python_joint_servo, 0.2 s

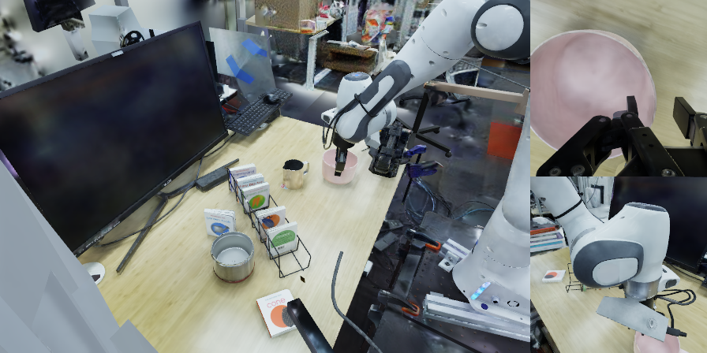R joints -11 14 -8 -137 2 155 -44, 481 -176 86, 3 -5 -100, -37 93 -6, 36. Camera 189 731 798, 42 -65 -63, -84 -55 0
arm.servo_j([-0.189, 0.236, -0.142, -2.400, 0.027, 2.701, -0.761])
arm.gripper.move(0.036)

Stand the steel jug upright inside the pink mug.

arm.servo_j([-0.177, 0.150, -0.143, -2.351, -0.009, 2.565, -0.758])
